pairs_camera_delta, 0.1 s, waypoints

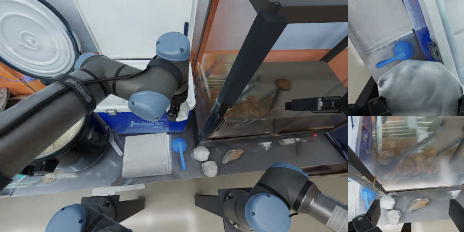R 345 -25 395, -7 -2 100, 100 1 7, 88. L 15 -22 597, 5 42 91, 31 -87 38, 69. Camera 942, 3 -47 -88

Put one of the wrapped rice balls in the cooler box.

L: position x=-50 y=-102 z=+42 rotation rx=-0.7 ry=-6.6 rz=-4.4 grip=-10
